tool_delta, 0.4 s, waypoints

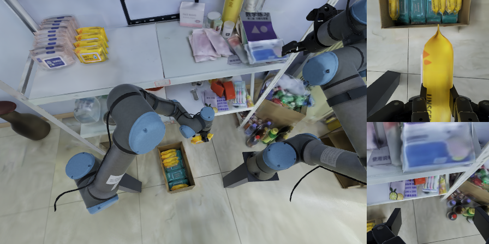R 463 511 581, -1 87 49, 100 -1 4, 87. L 123 1047 413, 1 100 -3, -25 3 97, 27. Camera 1691, 0 89 45, 100 0 0

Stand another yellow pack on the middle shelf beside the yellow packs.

R500500500500500500501 L517531290499499504474
